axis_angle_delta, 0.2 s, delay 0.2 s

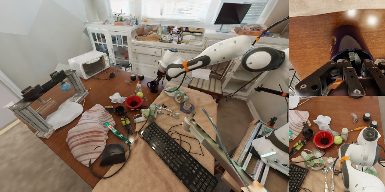R 822 133 96, 30 9 -95, -29 96 0, 18. Camera 255 718 677, 58 -45 -68, -62 -79 0

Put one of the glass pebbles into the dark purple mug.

position: 2.2 0.7 -2.1; rotation: 0.36 -0.92 0.12 1.7; gripper: 3.3
